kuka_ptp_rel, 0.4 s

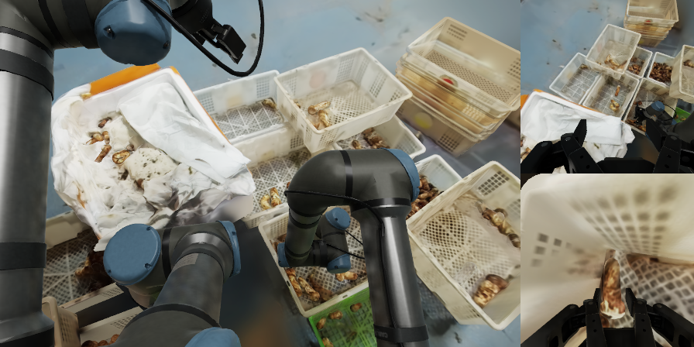R joints -51 -167 -109 4 118 -34, 369 55 66, -30 36 -88, 89 -24 -39, 42. L joints -46 -55 -109 -86 72 41, 378 291 857, 48 0 -88, -2 -100 -1, 88. Camera 0 -84 1250, 42 31 -85, 59 -80 0

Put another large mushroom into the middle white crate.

R: PTP_REL {A1 1.30, A2 -2.52, A3 1.38, A4 2.05, A5 -0.20, A6 1.01}
